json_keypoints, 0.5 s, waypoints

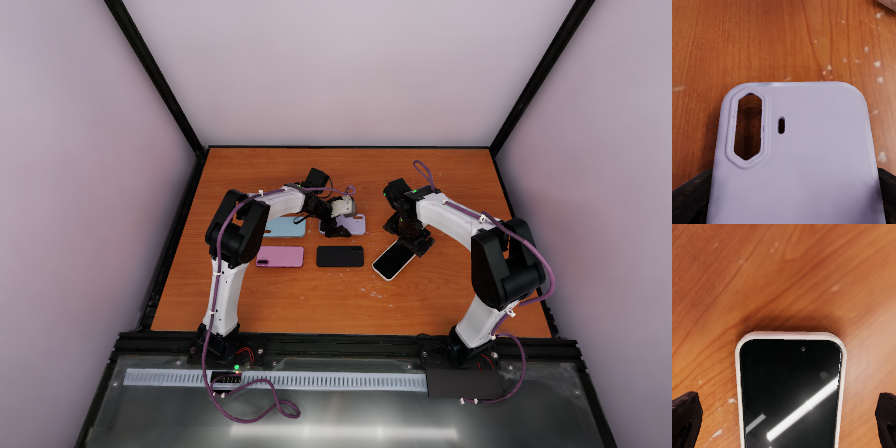R 308 -195 57, 13 -14 -98, -70 -71 1, 89. L 390 -16 21, 0 -72 -70, -100 1 -1, 75. Camera -118 0 851, 52 2 -85, 2 -100 -2
{"right": {"points": [292.3, -177.9, 175.2, 346.0, -156.3, 56.9, 269.6, -233.5, 58.0]}, "left": {"points": [389.4, 69.9, 104.4, 342.1, -15.6, 20.1, 437.2, -16.3, 21.0]}}

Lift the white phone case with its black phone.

{"right": {"points": [292.5, -177.9, 175.2, 346.2, -156.3, 56.8, 269.4, -233.6, 58.0]}, "left": {"points": [387.2, 72.4, 99.2, 358.0, -11.8, 14.5, 412.1, -12.2, 13.5]}}
